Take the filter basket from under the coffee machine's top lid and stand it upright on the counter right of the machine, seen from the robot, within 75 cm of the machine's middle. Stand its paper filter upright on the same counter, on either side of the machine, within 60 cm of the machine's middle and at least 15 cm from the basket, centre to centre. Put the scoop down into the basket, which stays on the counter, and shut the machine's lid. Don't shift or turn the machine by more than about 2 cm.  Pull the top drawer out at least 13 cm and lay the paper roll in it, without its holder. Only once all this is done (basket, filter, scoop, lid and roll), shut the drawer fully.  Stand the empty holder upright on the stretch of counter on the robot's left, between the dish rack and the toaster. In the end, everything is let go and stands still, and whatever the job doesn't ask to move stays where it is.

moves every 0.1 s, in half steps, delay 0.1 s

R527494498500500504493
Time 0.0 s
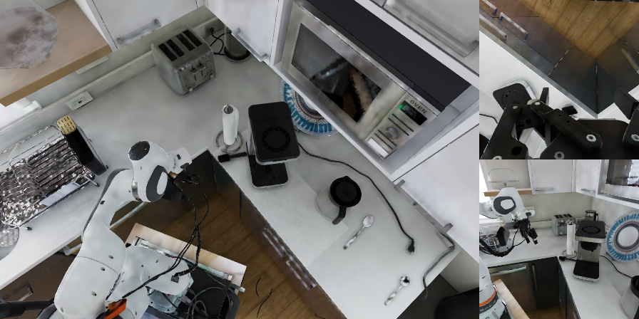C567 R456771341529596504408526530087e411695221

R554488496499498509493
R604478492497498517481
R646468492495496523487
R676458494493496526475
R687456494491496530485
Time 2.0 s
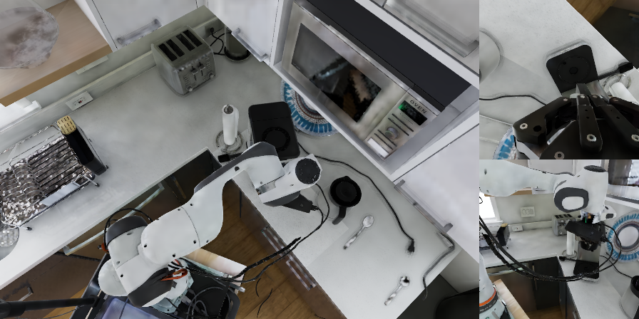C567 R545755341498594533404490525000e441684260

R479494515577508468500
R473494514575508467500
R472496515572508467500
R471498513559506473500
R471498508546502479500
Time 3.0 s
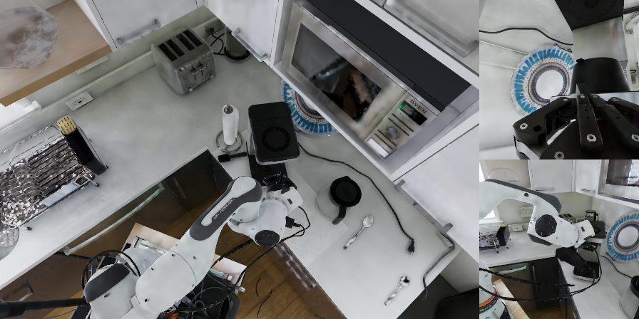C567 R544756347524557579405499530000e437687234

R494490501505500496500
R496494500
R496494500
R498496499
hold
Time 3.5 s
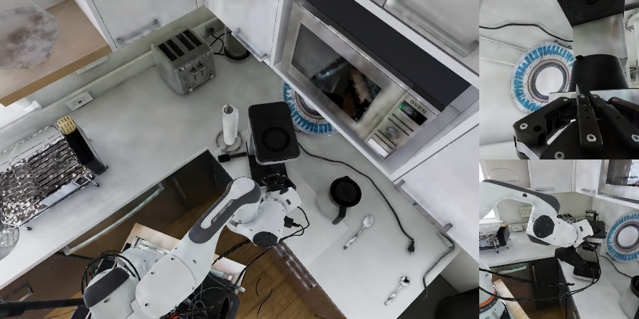C567 R544755347525555580405500530000e437688232

hold
hold
hold
hold
hold
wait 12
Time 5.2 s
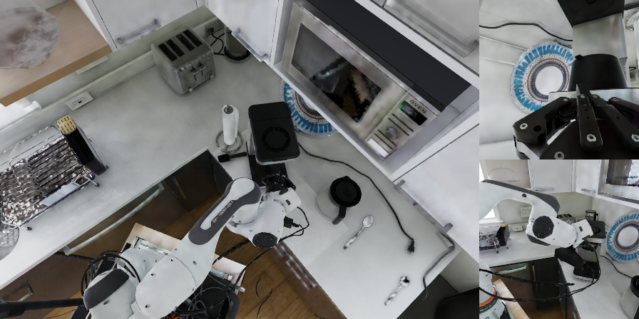C567 R543755347525555580405500530000e437688231

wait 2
R498500522
R496500545
R495502553
R497504554
R501502540
R504500528
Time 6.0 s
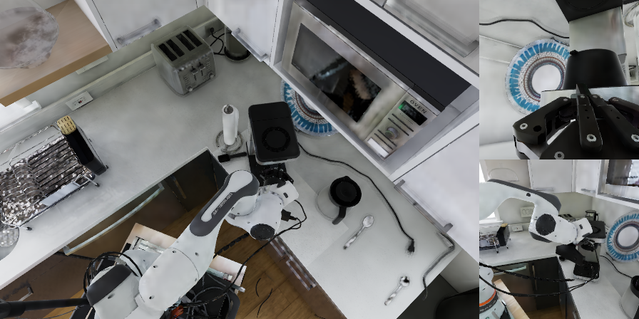C567 R542755354525554580405500530000e439687234

R505490515
R503480511
R500472512
R498466511
R495462511
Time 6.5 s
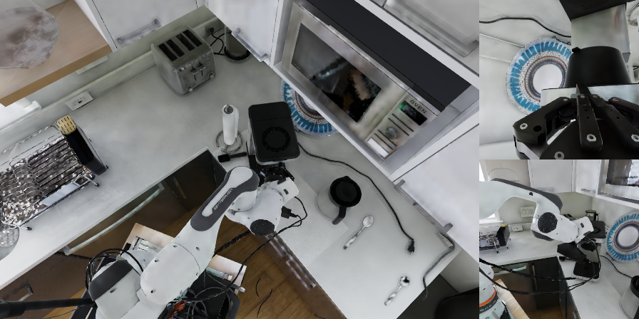C567 R543754355526555580405501531000e440687236

R493460512
R489456514
R486450515500494504500
R485444521501494506500
R485440524501494506500
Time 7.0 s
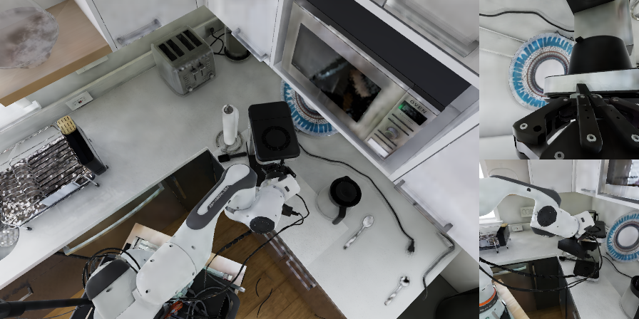C567 R544748356528554579405502532000e438686237

R482438529499496506500
R486440527497500505500
R488430528491506506500
R490424527486512508500
R492418535481516512500
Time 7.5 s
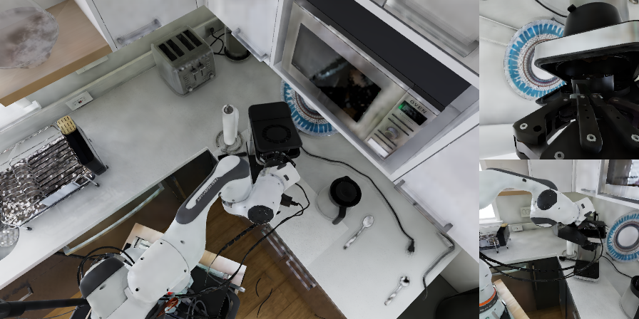C567 R541735362528554580405501532000e435686239

R492418542478520512500
R495424553478524512500
R498430560477526514500
R501440571477526514500
R503446575477528514500
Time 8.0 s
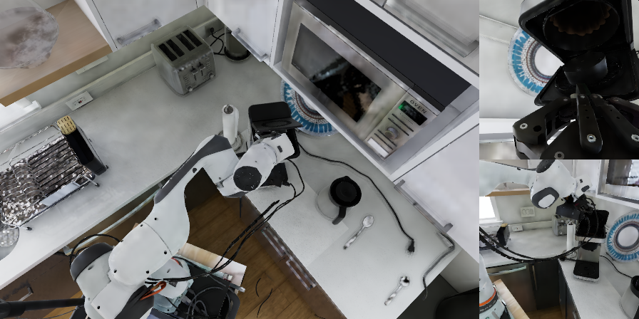C567 R537718373534562571410501543000e429683248

R507456580477528514500
R509466576480526513500
R515478556484522511500
R517486548485520509500
R519492538485518509500
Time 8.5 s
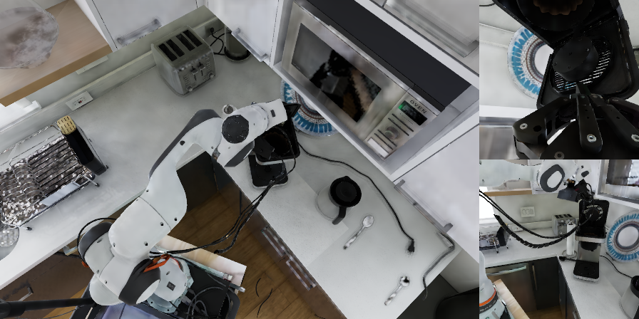C567 R534710388537570561415499553000e432683261

R515492533486516508500
R516494519489514507500
R515496514491512504500
R515500510491510504500
R515500507492510502500
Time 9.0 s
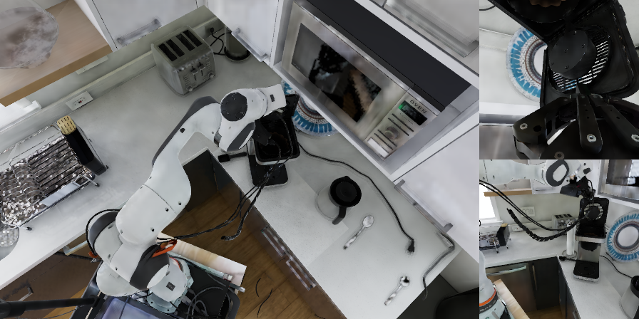C567 R534708396538573557418499557000e436683268

R514502500492508502500
R513502498492508502500
R513502498492508502500
R512502500492508502500
R511502502492508502500
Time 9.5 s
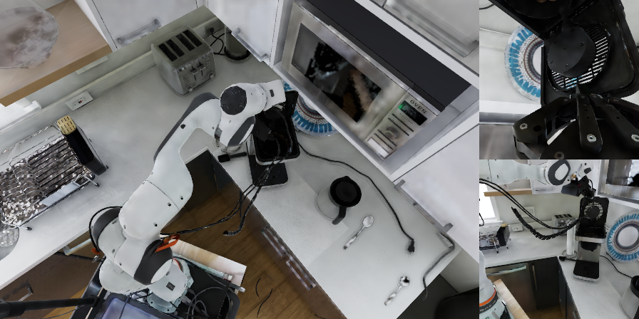C567 R534708399538573556418499558000e437684270

R511502497492506502500
R511502497494506501500
R511502497494506501500
R509504496494506501500
R509504496494506501500
R509504496494506501500
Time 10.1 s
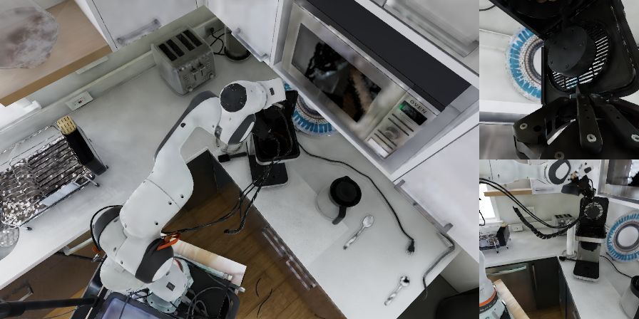C567 R534708400539574555419499558000e438684271

R508502498494504501500
R508502498
R506502499
hold
hold
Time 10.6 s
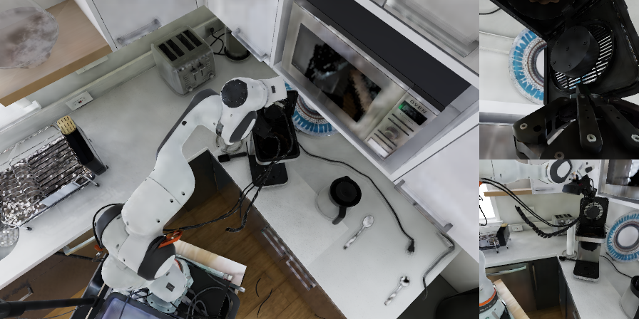C567 R535708400539576552420500560000e439684272

R497500498
R497498498
R497500498
R497500498
R497500498
R497500498
R497500498
R497500498
R497500498
R497500498
R497500498
R497500498
R497500498
R497500498
R500500469
R504500441
R505512413493486500500
R504524392485472502500
R498540386474454505514
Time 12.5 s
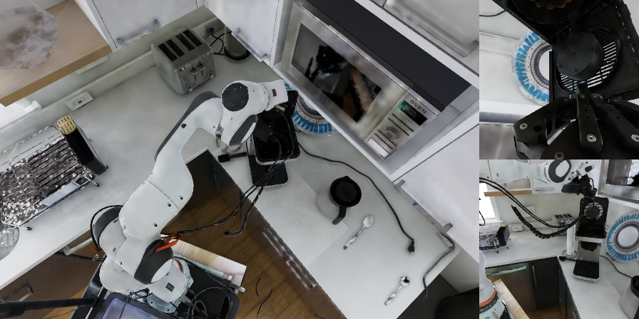C567 R536709394538577551419502558000e437684270

R493550390466442505507
R490556399464434506510
R490558407464428506500
R491556412464426506509
R495552417464426506505
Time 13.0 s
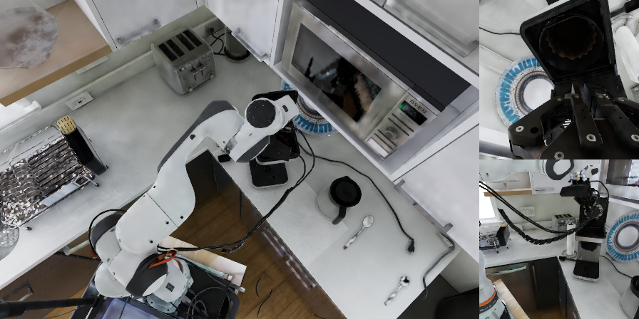C567 R534719373518589541403509524012e436683265

R499548433469426504507
R503548450476424504500
R509550475489422503500
R509552494501420503500
R509554508511418502500
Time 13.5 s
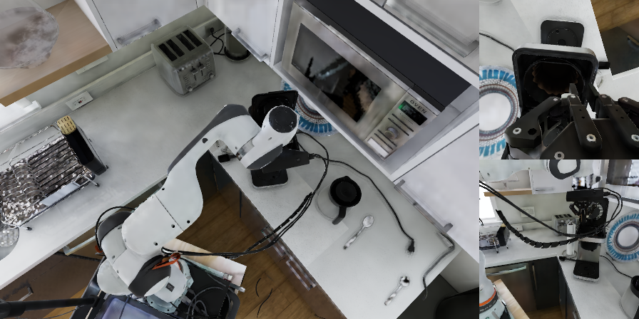C567 R530729360500596527403507476019e439683266

R509552515517418503500
R508552517520420503500
R507552516520420503500
R509542515518434502500
R510532514515448502500
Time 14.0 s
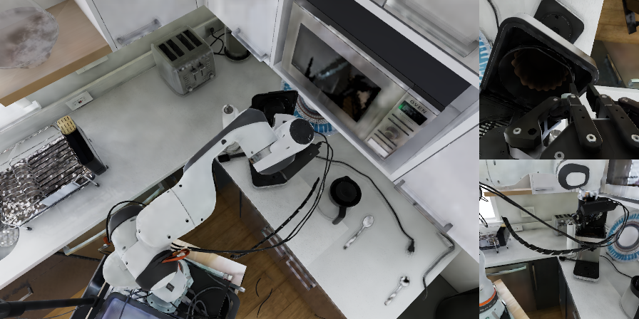C567 R529739361483594529427508432019e444684270

R513516513512468503500
R517504511509482501500
R518496509507492500500
R519492507507496500500
R517494506506498501500
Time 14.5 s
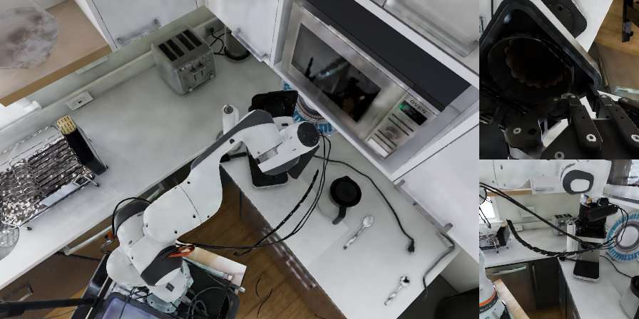C567 R528743362478593529439510421019e446685272

R517494506506498501500
R516498505
R514500504
R508502503
hold
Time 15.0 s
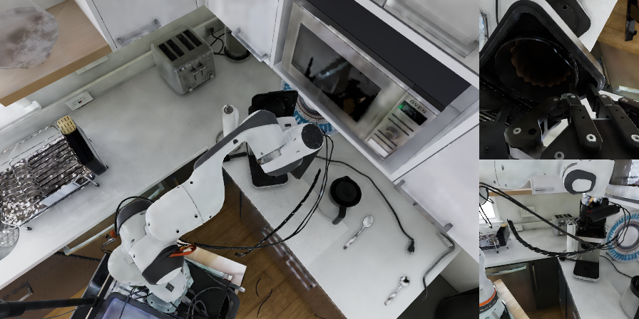C567 R530742362477592532440512421019e447686273

hold
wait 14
R493514503
R490530508
R485544512
R484554518
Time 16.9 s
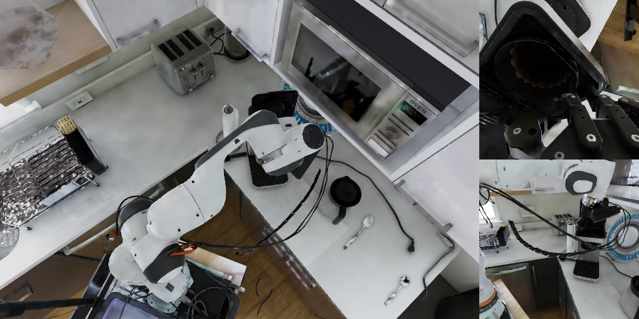C567 R530744363476592531440511421019e448686274

R487548520
R490540520
R494528517
R496522514
R497514512503502495500
